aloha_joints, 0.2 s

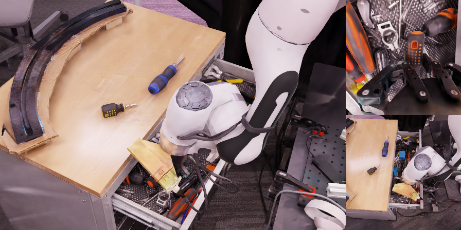R joints 49 28 -20 -135 -14 171 155, 493 241 -82, 25 -9 -96, 91 -33 26, 27. Camera 199 846 827, 28 -63 -72, -91 -41 0
[0.852, 0.496, -0.351, -2.349, -0.237, 2.989, 2.704, 0.33]

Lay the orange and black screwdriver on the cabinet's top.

[0.966, 0.328, -0.445, -2.420, -0.201, 2.870, 2.678, 0.00]
